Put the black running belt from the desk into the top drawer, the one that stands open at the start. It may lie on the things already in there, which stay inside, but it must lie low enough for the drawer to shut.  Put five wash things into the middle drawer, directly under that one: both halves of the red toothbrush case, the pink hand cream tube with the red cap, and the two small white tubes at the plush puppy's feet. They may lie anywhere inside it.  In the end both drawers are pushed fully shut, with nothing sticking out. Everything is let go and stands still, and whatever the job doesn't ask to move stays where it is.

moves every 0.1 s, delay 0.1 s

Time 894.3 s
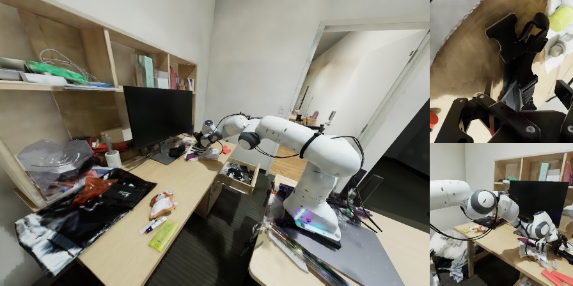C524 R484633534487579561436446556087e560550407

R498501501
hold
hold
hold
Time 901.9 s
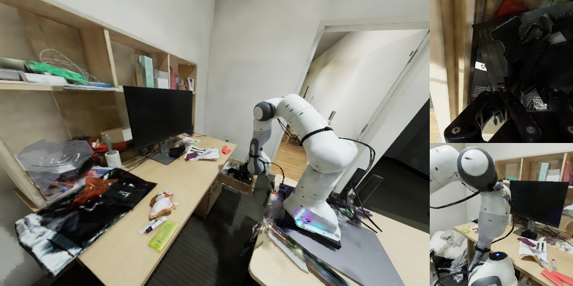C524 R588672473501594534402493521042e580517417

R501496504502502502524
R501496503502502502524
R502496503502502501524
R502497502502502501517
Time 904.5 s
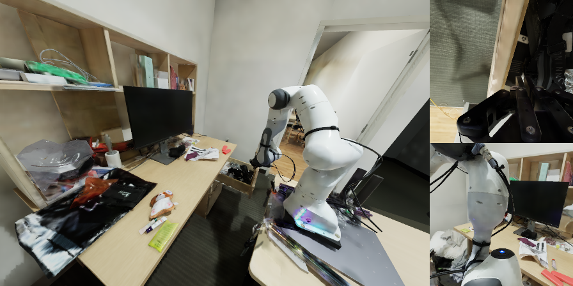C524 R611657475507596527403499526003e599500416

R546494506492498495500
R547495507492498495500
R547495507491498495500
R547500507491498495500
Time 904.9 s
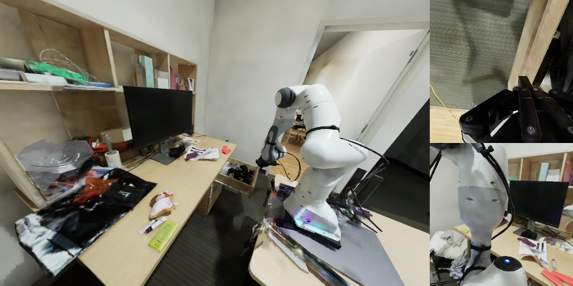C524 R626656476511597521404505526000e609498417

R547504507491498494500
R542507507492498495500
R530521506494498496500
R520536505496498497500
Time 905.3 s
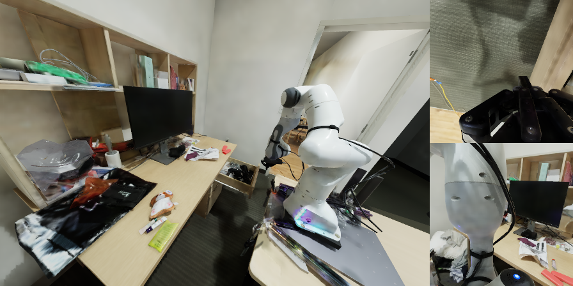C524 R639656477515598514404511527000e616498418

R511538504497498498500
R506547504497497498500
R505550507
R504543509
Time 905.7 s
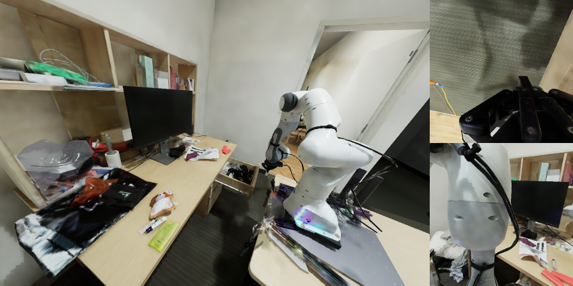C524 R642665476516598510404513526000e618504422

R501542510
R498541512501499500500
R493531514502500501500
R488522516
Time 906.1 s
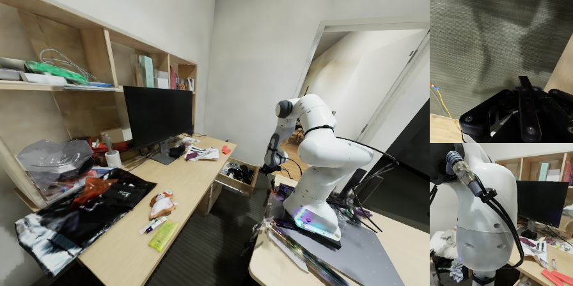C524 R642675476516598510404513523000e618513426

R486514516502501502500
R484508517502501502500
R479506516503501503500
R474506514503500504500
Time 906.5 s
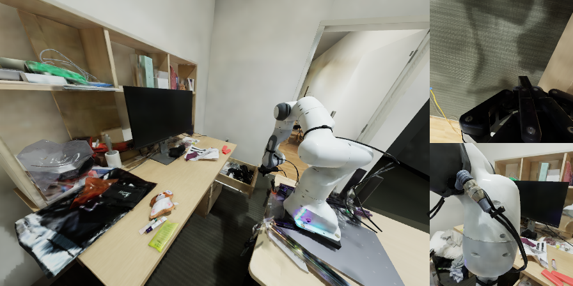C524 R637678479514598512403511522000e617517427

R465507517504498506500
R456508521505496508500
R450509523506495509500
R449510524506494509500
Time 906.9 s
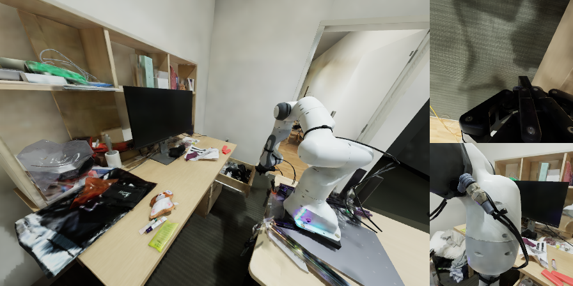C524 R629678483508598516402505521000e617517427

R449511523506492509500
R450513523506491509500
R450513522506491509500
R451514521506491509500
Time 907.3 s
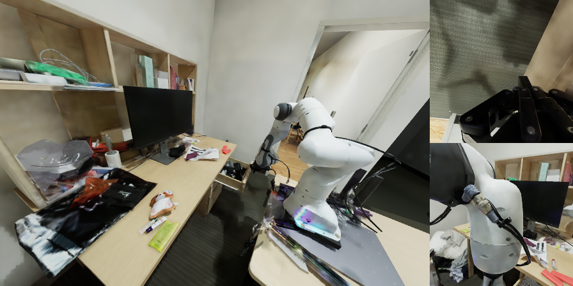C524 R615678489498598522401495516000e618519428

R450515519506490509500
R449515518507490509500
R448516516507490509500
R447516515507490509500
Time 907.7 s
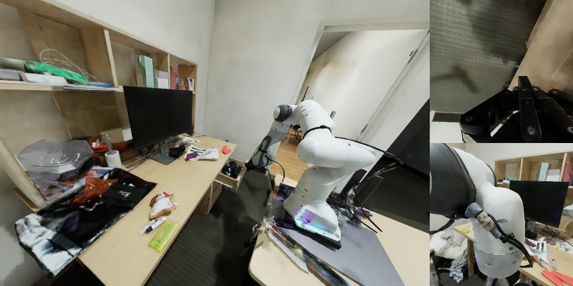C524 R601678494488595528402485509000e619523429

R446517513508489509500
R446517513508489509500
R446518512508489509500
R447518512508490509500
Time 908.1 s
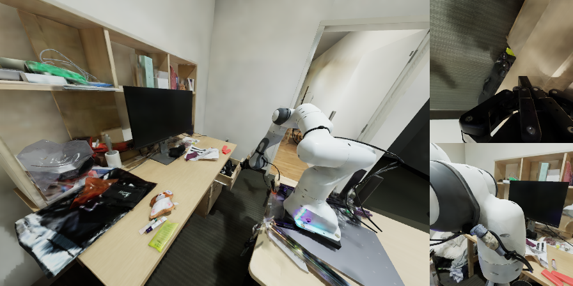C524 R587679498477591534403476500000e619529431

R447519513509490509500
R447520513509489509500
R447523513509489508500
R448524513509490508500
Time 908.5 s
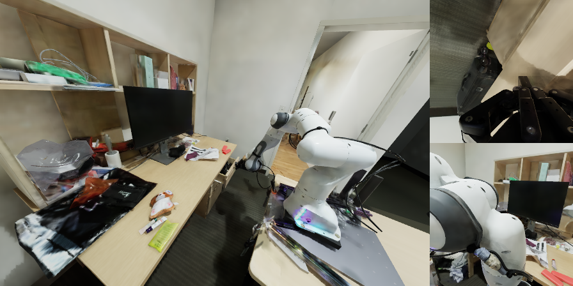C524 R572681501466586538406468489000e619538431

R449526514509490507500
R449528514510490507500
R453526514509492507500
R458524514508493506500e502557492
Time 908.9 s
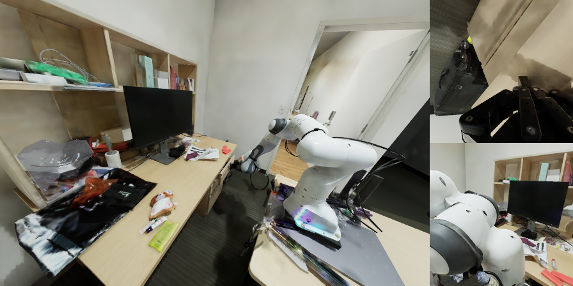C524 R559685504457581541410462479000e619549431

R465521514506495505500
R470519514505497504500
R476518512503498502500
R479518510502498501500
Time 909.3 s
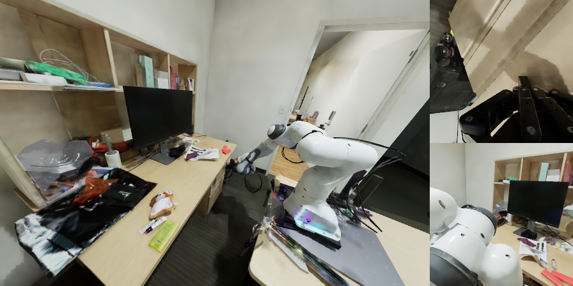C524 R549687508451575544413458474000e619559430

R482516507
R484515505501497499500
R486514504500497498500
R486514503500497498500
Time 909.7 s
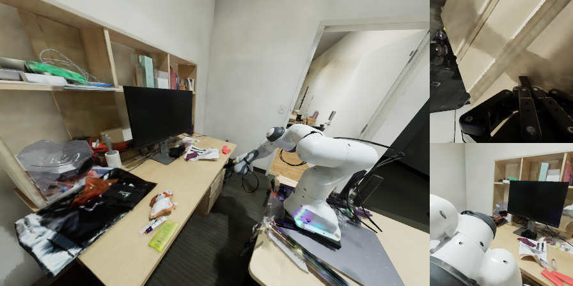C524 R545688510449573545414456474000e618564429

R486514502500497498500
R485513502500497498500
R485513502500497497500
R484513502500497497500
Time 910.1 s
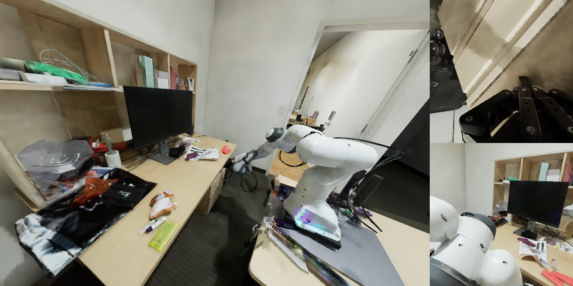C524 R543688512449574545414456474000e618565429

R485513501500497498500
R485512500501497498500
R484511499501497498500
R484510499501497498500
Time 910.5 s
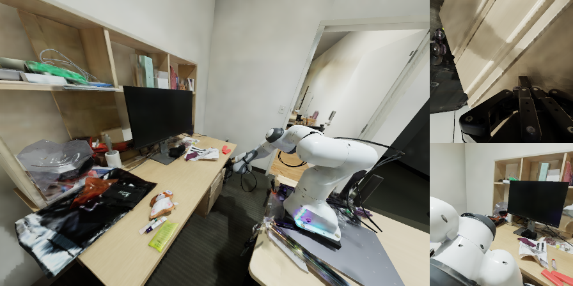C524 R543689512450574544414457474000e617565429

R484510498501497498500
R484510498501497498500
R484510498501497498500
R484510498501497498500
R492511486499497495500
R501511473497497492500
R510511462494497489500
R510511453493497489540
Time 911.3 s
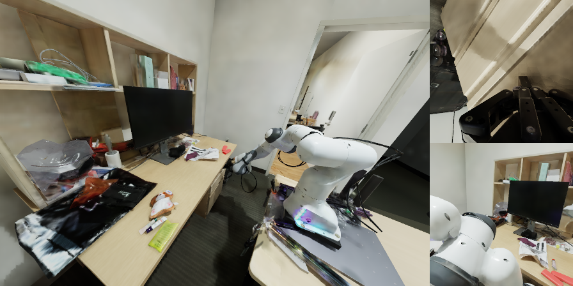C524 R543691510451575543413459473000e615564429

R509510448493498489540
R507509447493499490540
R502511446494500491540
R497512446494500491540
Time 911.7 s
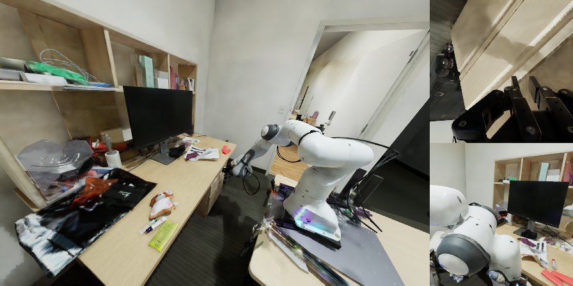C524 R543694497456581539411464473025e607558429

R494512447494500492540
R493512449495500492540
R493512450495500492533
R494512452496500492524
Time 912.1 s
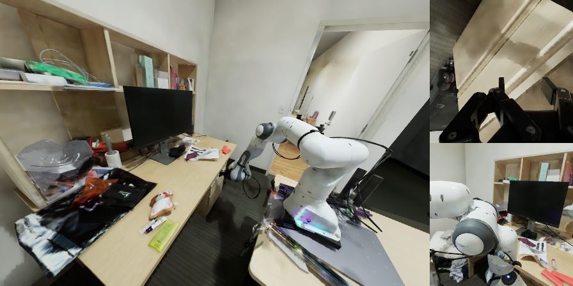C524 R538698482460585534409468474060e596554428

R494511452496500492515
R494511453496500493506
R494511454497500493500e464494484
R490512457497500493500
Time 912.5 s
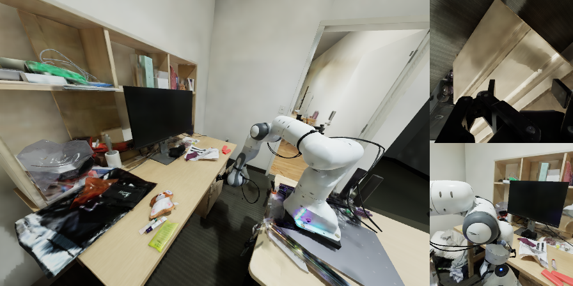C524 R534702468464588531408471474080e585553424

R488512462498500493500
R488511469498499494500
R487509484500499496500
R490508497501499498500
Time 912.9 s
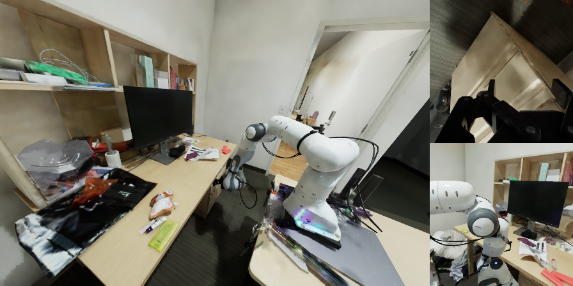C524 R527704457467590528407473476080e576554419

R492508506
R497509509501500499500
R496511508501500499500
R496513506
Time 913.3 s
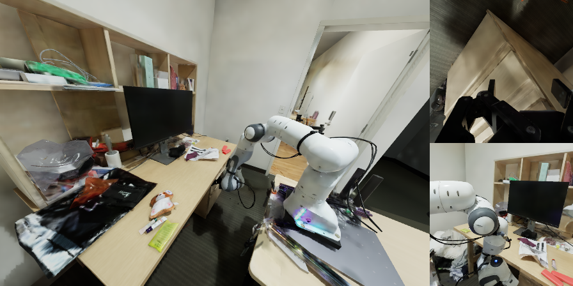C524 R524703458466589530407473475080e574554418

R495514505500500499500
R494514504
R492514504500500500500
R492514503
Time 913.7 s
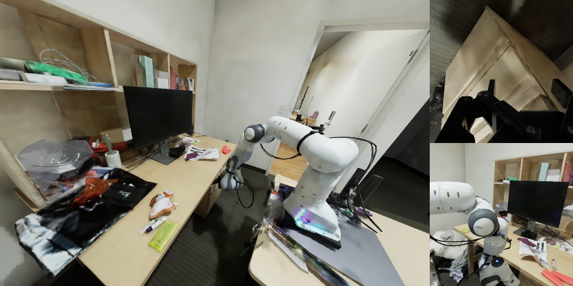C524 R522704460465588531407472475080e574555418

R494513502
R496513500
R498513499
R499512498
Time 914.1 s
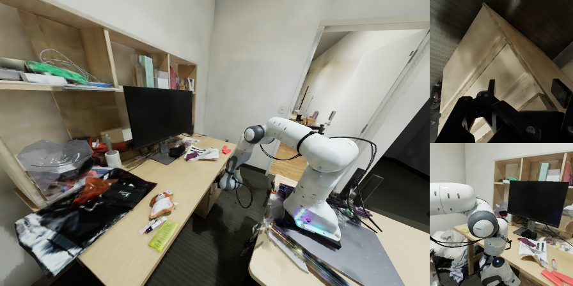C524 R521704461464588531408471475080e574556417

R500512497
R500512497
R500510498
R500507499
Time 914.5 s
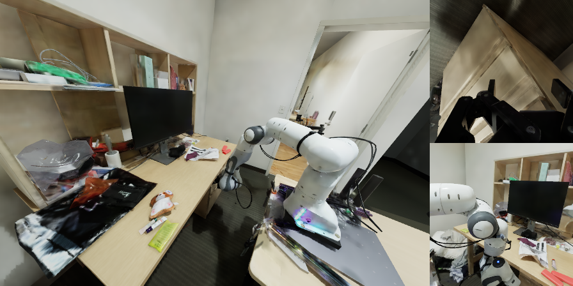C524 R520705461465588530407472475080e574557417

R501504500
R502502501
R502500502
R502499502
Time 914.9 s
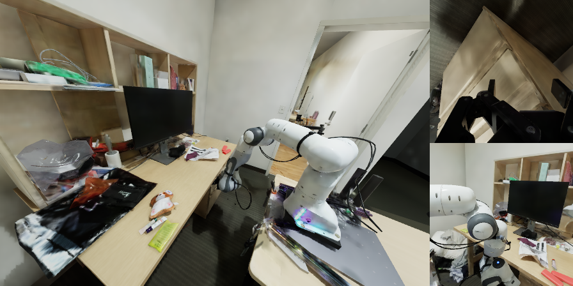C524 R520707460465589530407472475080e573559416

R502499501
hold
hold
hold
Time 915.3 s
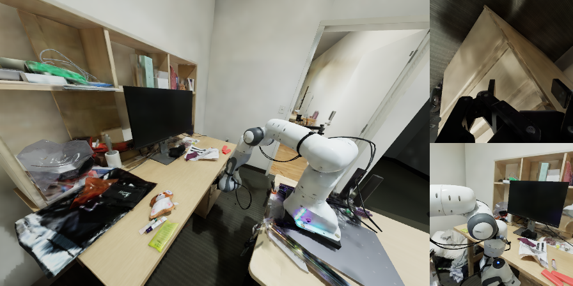C524 R520707461465589531407472475080e573559416

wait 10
R502498504
R504498508501500500500
R506498513502501500500
R506498516
R506498517502501500500
R505498519502501500500
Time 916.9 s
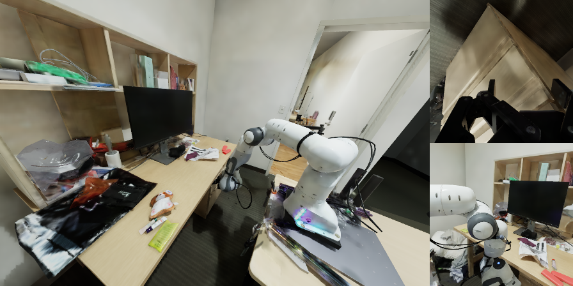C524 R522707463466589532407474475080e574559417

R507498525503501500500
R511499534503502499500
R517498532502502499500
R523498529502503498500
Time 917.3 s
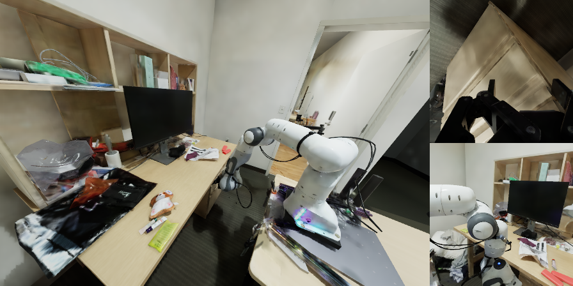C524 R523707464467589532407475474080e574559417

R528498528502503497500
R534497526501504496500
R541497523501504495500
R548496520500504494500
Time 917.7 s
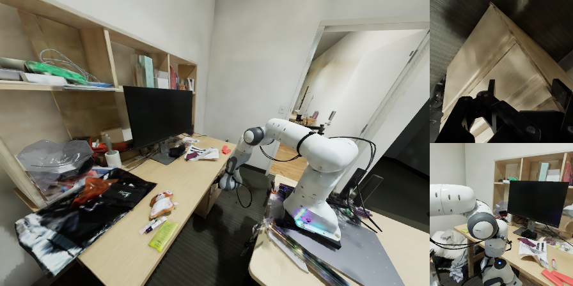C524 R523707464467589531407475473080e574558417

R556496517500504492500
R561495514499504491500
R566494512498504490500
R568493511498505489500
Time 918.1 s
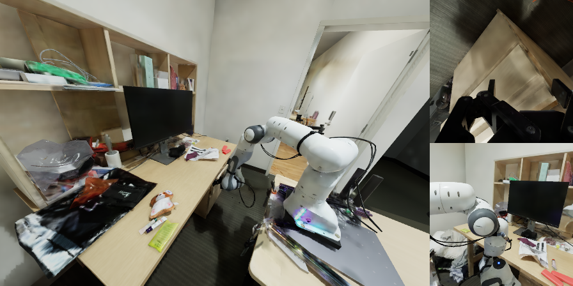C524 R529707461471591529406479473080e574554418

R572493509498505487500
R574492508498505486500
R576491508498505485500
R577491507498505485500
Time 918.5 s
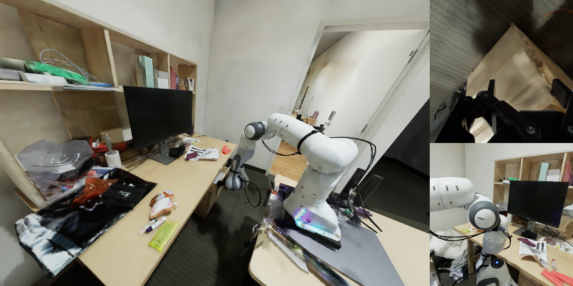C524 R541706455479595524405486473080e573549418

R577490507498505485500
R577490507498505486500
R576490508498505486500
R575489509498505486500
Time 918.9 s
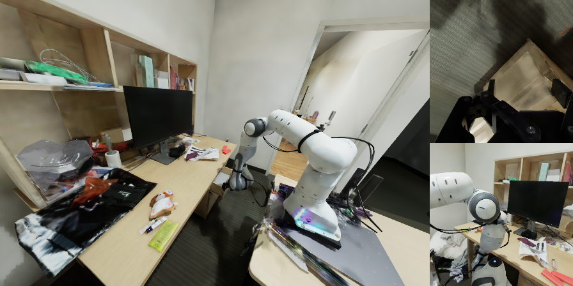C524 R555705448490598519404496473080e571543417

R574489509499505486500
R573488510499504486500
R570488512500504486500
R564488515500504488500
